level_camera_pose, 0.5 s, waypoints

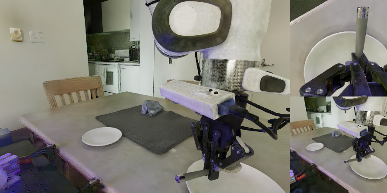R 132 225 284, -6 100 -3, -36 0 93, 10. Camera 296, 0 24 97, 100 0 0
R533556321494600497464500593010

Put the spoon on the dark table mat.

R531558369499600501441499581000
